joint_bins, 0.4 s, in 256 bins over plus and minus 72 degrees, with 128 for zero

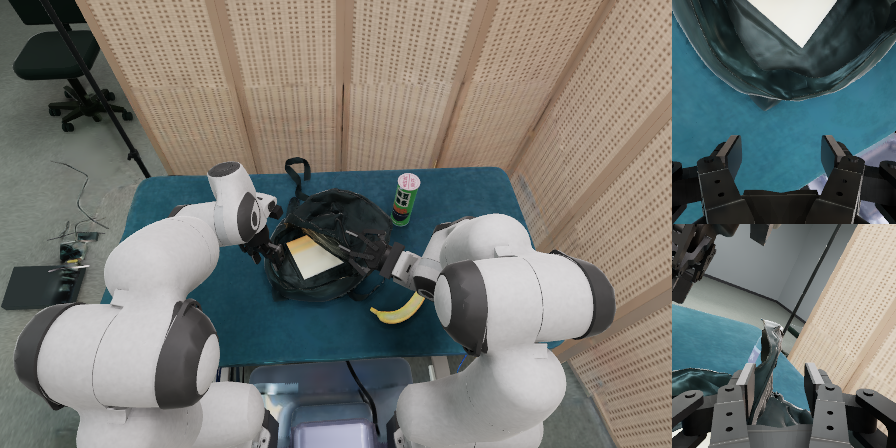R joints -5 3 6 -158 120 104 125, 452 -44 222, 52 85 -6, 78 -44 44, 35. L joints 5 -11 -11 -145 -14 126 -16, 400 178 199, -16 -15 -98, -42 -89 20, 58. Camera -106 -11 1138, 56 0 -83, 0 -100 0

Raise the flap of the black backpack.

123 142 125 140 121 120 153 104 126 143 124 129 104 149 99 174
